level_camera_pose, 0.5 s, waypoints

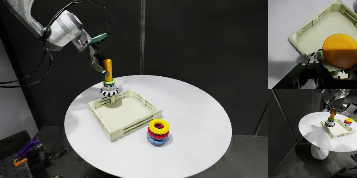R -136 320 766, 59 80 -10, -16 0 -99, 39. Camera 531, 0 48 88, 100 0 0
R466580441559580490484500401039

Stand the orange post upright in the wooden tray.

R473589424561579492486501401000
